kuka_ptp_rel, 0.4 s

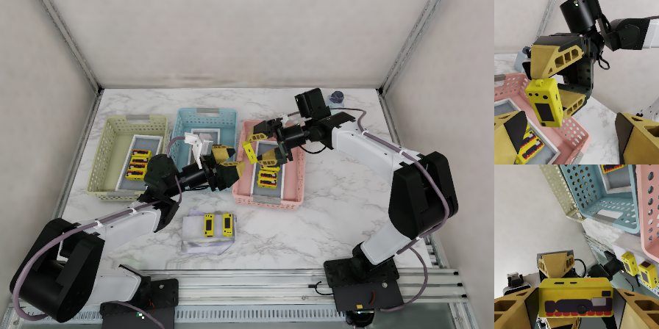R joints 21 93 68 -26 -64 69, 304 -33 211, -3 93 -35, -46 -33 -82, 60. L joints -30 79 28 54 40 -29, 266 17 238, 32 -95 4, -85 -27 46, 71. Camera -118 41 856, 50 -7 -86, -11 -99 1

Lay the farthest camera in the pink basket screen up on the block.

R: PTP_REL {A1 -0.11, A2 0.33, A3 0.35, A4 -0.08, A5 0.37, A6 0.06}
R: GRIP(48.5)
L: PTP_REL {A1 0.40, A2 0.07, A3 0.18, A4 -0.24, A5 0.30, A6 0.28}
L: GRIP(70.1)
